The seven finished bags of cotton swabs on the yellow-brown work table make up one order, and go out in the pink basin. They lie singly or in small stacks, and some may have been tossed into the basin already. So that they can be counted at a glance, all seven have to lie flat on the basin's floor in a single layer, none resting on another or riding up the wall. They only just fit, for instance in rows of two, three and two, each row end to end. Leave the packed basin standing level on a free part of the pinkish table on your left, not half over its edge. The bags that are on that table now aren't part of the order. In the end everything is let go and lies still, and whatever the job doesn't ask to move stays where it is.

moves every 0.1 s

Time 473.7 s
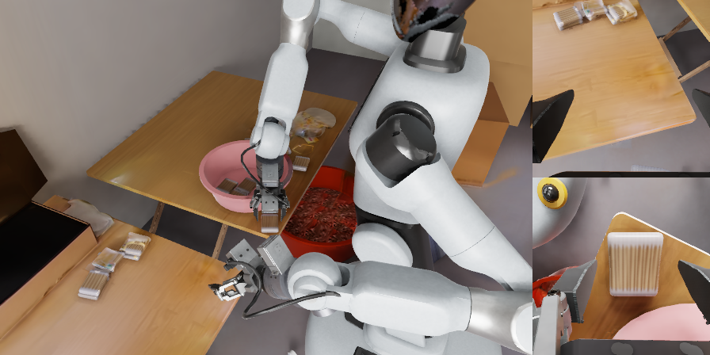C541 R502745475501600502400501502071e525597531 L475705401438558553564497577098e609656340

R500522500
R501516499
R499508499499500500469
R500503500499499499469
R500501501500500500478
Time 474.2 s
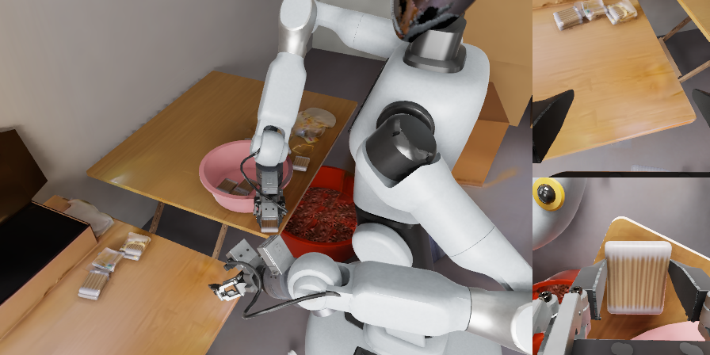C541 R501751474501600501400501501053e524602530 L475705401438558553564497577098e609656340

R500500501500500500489
R501500500500500500489
R501500500500500500489
R503490496
R505480491
R506461483500503500490
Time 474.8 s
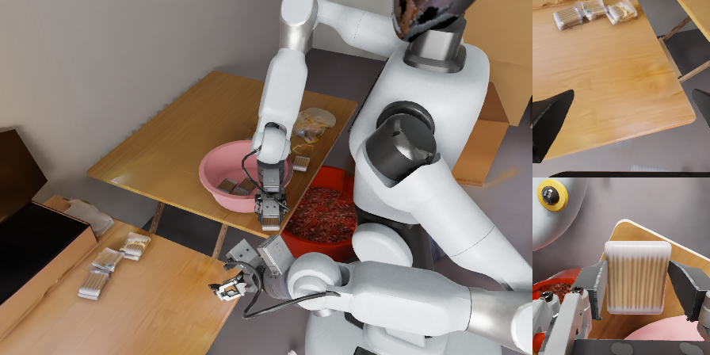C541 R503745473502600502400502503052e525597530 L475705401438558553564497577098e609656340

R509448480500505500490
R507438486499507501490
R505435498500508501490
R496454528500510501490
R490474552500512501490e530465521
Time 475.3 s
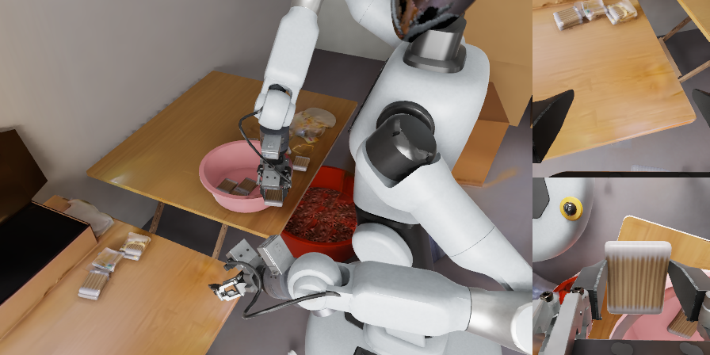C541 R504719475502600500402501519052e533575532 L475705401438558553564497577098e609656340

R488498565501514500490e524483523
R487511565501513500490
R486521565500514500490
R485524563500514500490
R485528561501513500490e503517516
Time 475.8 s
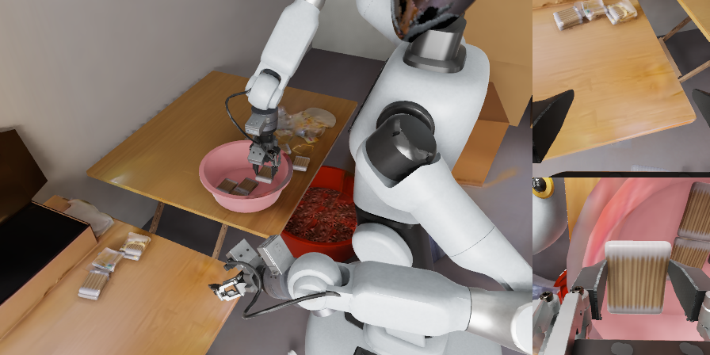C541 R497726507502600500409501541052e542576544 L475705401438558553564497577098e609656340

R484530560501512500490e500520513
R485531558500510500490
R484531556500509500490
R488525542501506500490
R491519529501503500490
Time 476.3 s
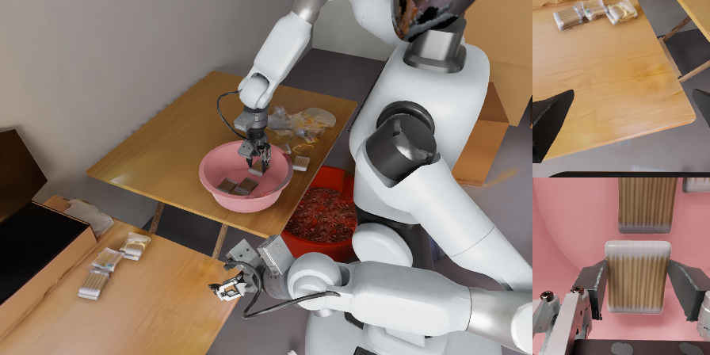C541 R491741532502600500416502554051e541586550 L475705401438558553564497577098e609656340

R496510513
R498503506
hold
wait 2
R498506499
R497511499
